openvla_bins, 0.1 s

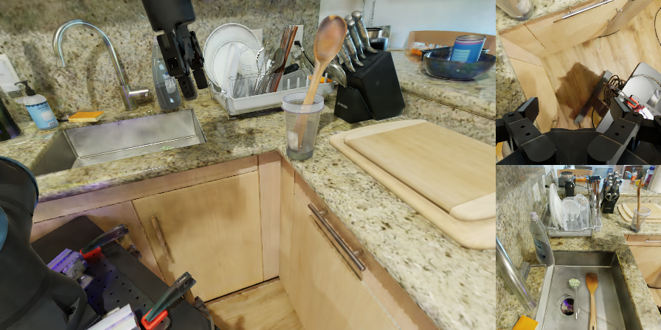R -95 -141 461, 25 85 46, -6 49 -87, 85. Camera 509, -6 -84 -54

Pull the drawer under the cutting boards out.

135 137 133 131 144 126 255
